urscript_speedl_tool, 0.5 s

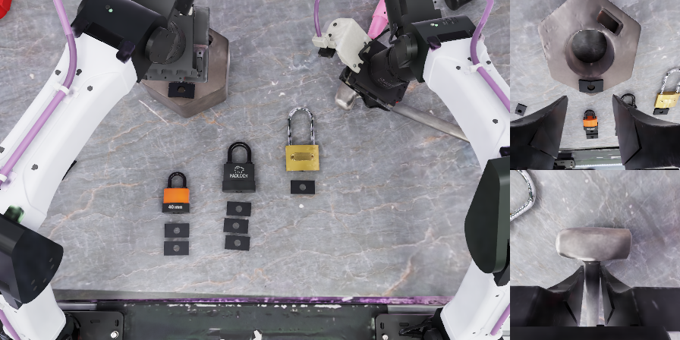R 200 819 258, -32 94 8, 43 7 90, 22. L -119 712 264, 2 94 34, 100 0 -5, 59. Camera 851, 0 99 15, 100 0 0

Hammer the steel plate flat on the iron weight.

speedl(in_tool([0.026, -0.007, -0.054, -0.16, -0.01, -0.14]), a=5) # right
rq_move(255) # right
speedl(in_tool([0.005, -0.059, -0.004, -0.01, -0.01, 0.00]), a=5) # left
rq_move(82) # left
